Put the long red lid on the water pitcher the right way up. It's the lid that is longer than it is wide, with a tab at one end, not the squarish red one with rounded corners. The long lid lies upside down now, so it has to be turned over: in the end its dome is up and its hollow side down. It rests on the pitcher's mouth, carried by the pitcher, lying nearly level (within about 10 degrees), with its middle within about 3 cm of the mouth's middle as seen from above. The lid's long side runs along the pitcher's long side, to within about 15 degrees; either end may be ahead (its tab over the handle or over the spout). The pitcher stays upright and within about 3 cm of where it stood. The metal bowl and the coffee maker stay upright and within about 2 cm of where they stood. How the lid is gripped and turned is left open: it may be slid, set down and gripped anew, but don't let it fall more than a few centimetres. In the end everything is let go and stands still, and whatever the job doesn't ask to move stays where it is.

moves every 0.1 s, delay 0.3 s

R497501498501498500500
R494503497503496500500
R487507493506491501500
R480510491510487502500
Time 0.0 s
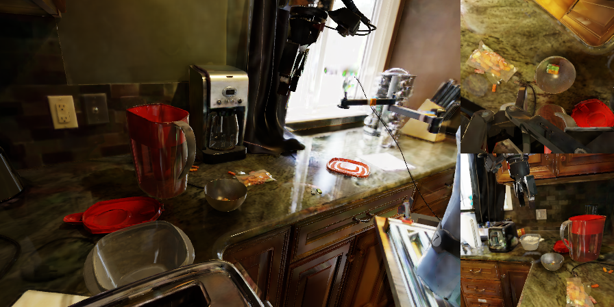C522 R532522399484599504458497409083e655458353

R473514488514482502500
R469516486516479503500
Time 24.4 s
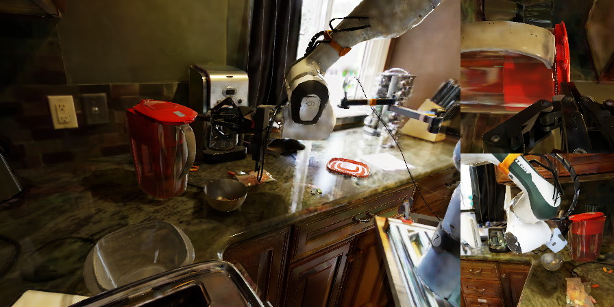C522 R479540422400499509500400498000e614457371

R483501506
R483501506
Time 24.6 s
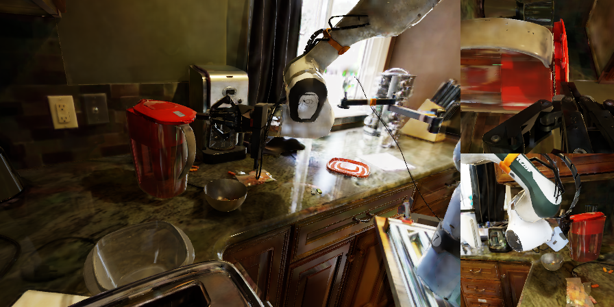C522 R478540422400500510500400498000e613457371

R483501506
R485501504
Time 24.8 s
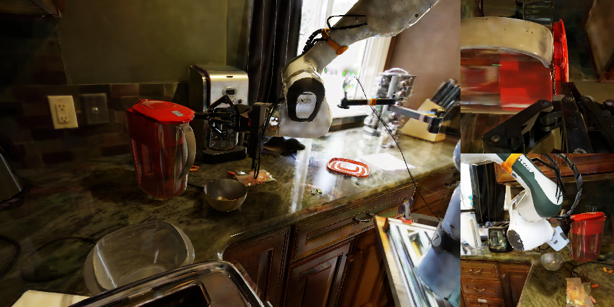C522 R477540423400499510500400499000e613457372

R488501503
R490501502
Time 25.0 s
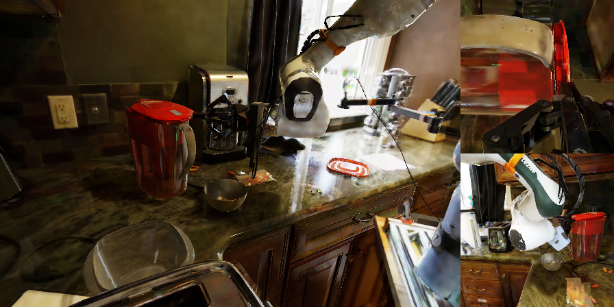C522 R475540423401499510501400499000e612458373

R492501502
R492501502
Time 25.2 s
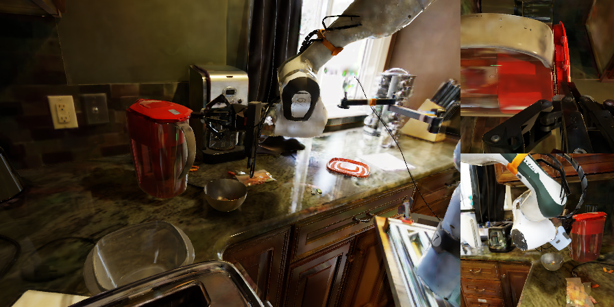C522 R474540424401499510501400500000e612458374

R494500502
R496501502
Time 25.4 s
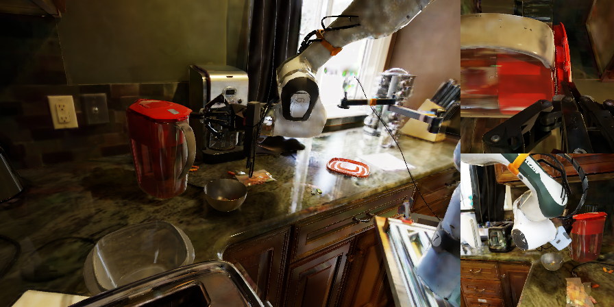C522 R474540424400500510501400500000e611458375

R498501502
hold
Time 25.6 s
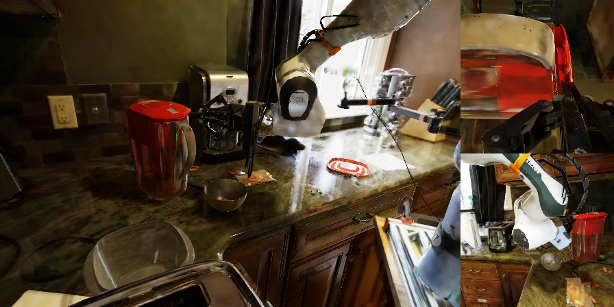C522 R473540424400500510500400500000e611458375

hold
hold
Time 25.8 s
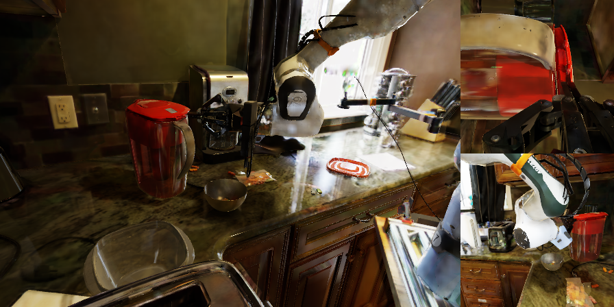C522 R472540424400500510500400500000e610459376

hold
hold
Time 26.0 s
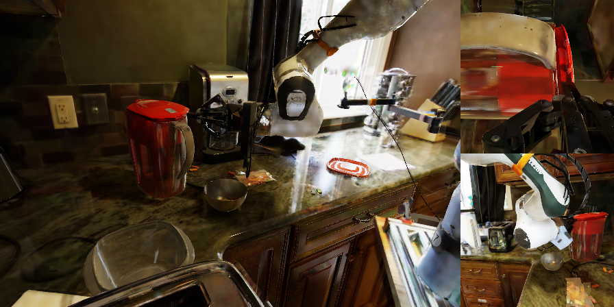C522 R472540424400500510500400500000e610459376

hold
hold
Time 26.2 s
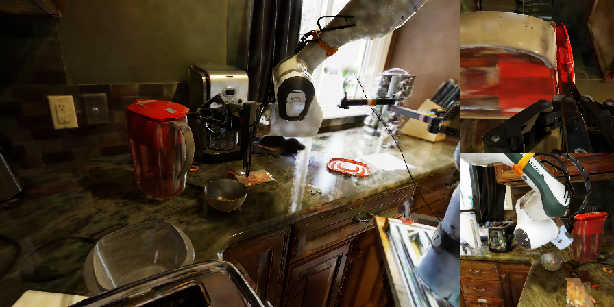C522 R472540425401500510500400500000e610459376

hold
hold
hold
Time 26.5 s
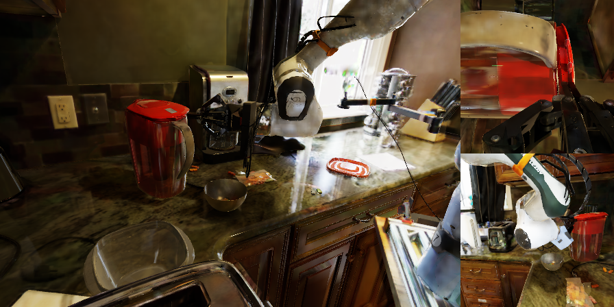C522 R472540425400500510500400500000e610459376

R506499499
R510499498
R522493497
R533486495
R545473492499500501537
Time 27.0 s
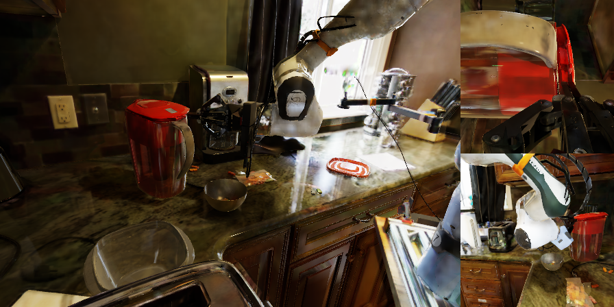C522 R472540425400500510500400500000e610459376

R553461490499500501537
R551459489499500502540
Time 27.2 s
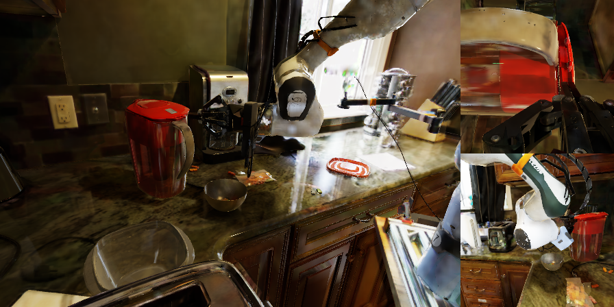C522 R474540425400501510499400499000e612458374

R546463488499500502537
R534476488498500502528
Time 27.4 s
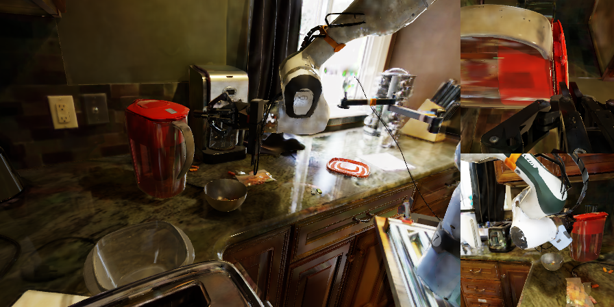C522 R479537425401502510498400499013e615457369

R523488490498499501520
R515497492498499501511
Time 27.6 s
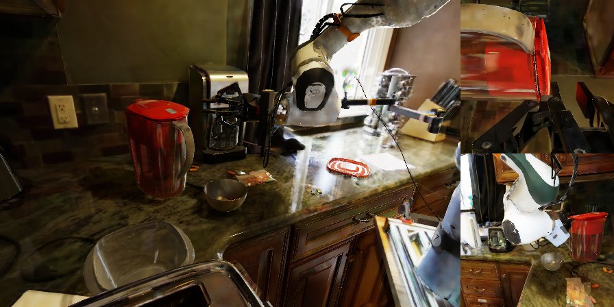C522 R485530425401501510499400499030e620455361

R510501494
R507502496
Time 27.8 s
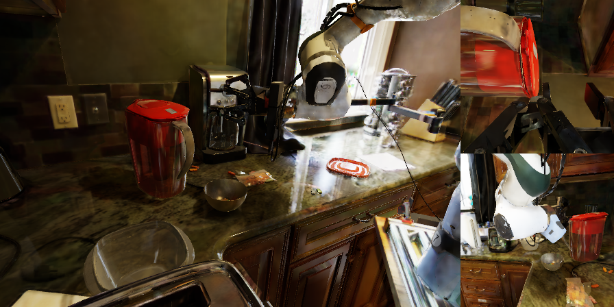C522 R488527424401501511499400498048e623455356

R506501496
R506499496
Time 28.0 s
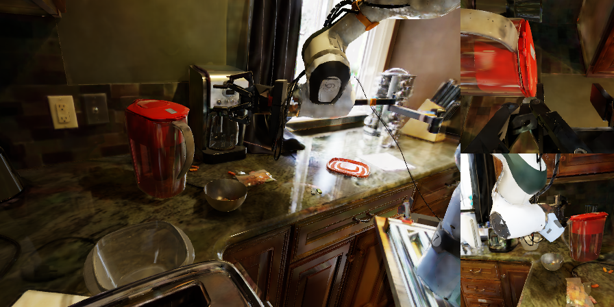C522 R489527423401501510499400498050e624455355

R504498497
R503497498
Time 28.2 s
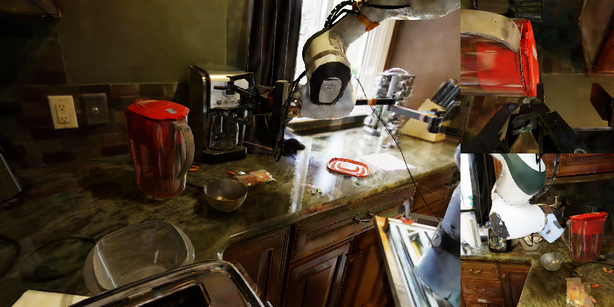C522 R490528423401501510499400499050e624455355

R502498499
hold
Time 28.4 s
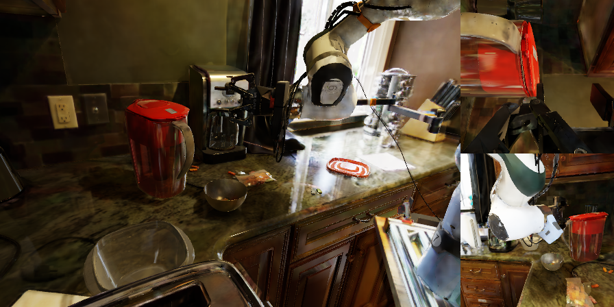C522 R490528423400500510500400500050e624455354

hold
hold
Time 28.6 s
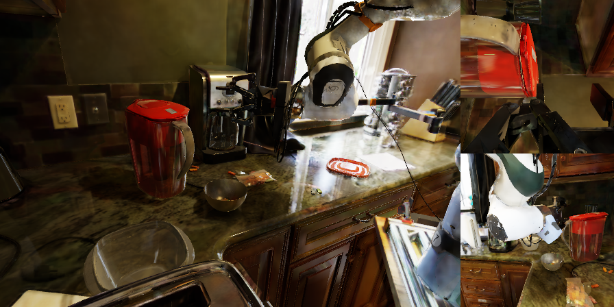C522 R491527422400500510500400500050e625455354

R499501502
R499500502
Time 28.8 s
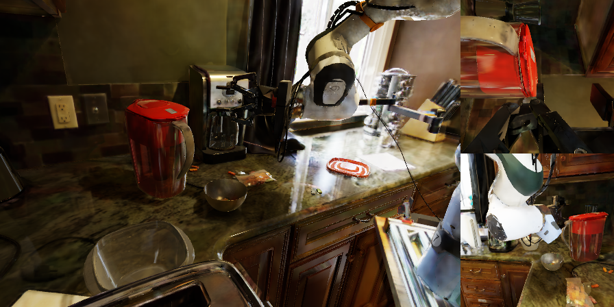C522 R491527422400500510500400500050e625455353

R499500502
R499500502
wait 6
R498501500
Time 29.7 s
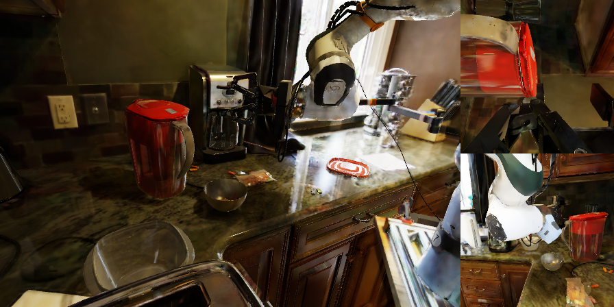C522 R491527422400500510500400500050e625455353

hold
hold
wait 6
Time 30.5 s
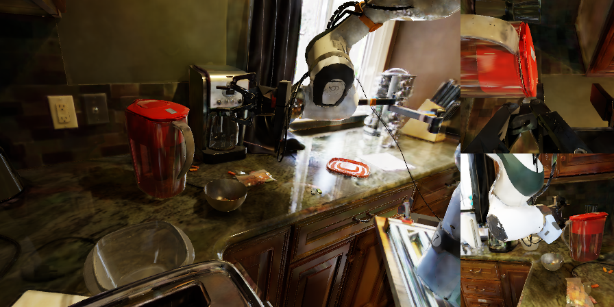C522 R491527423400500510500400501050e624455354

done
